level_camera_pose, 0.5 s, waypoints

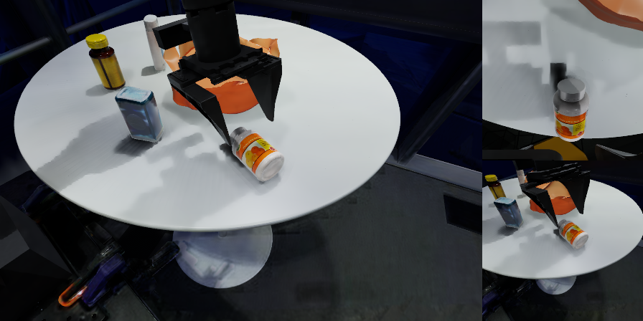R 19 215 259, 19 98 -10, 80 -10 59, 74. Camera 312, 3 75 66, 100 -3 0
R505554315519598490580490559074

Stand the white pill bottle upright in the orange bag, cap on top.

R508571318518598493580489558074
